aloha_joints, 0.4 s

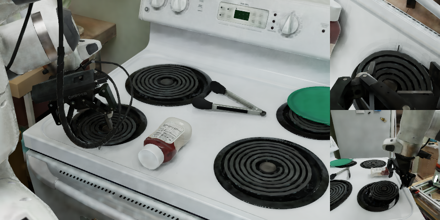R joints 56 -3 44 -140 -24 134 16, 468 27 36, 1 -30 -95, -18 94 -30, 80. Camera -429 -316 687, 83 16 -53, 19 -98 0
[0.984, -0.049, 0.760, -2.436, -0.412, 2.335, 0.276, 0.91]

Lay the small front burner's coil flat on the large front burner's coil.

[0.996, -0.146, 0.601, -2.549, -0.005, 2.462, -0.207, 1.00]
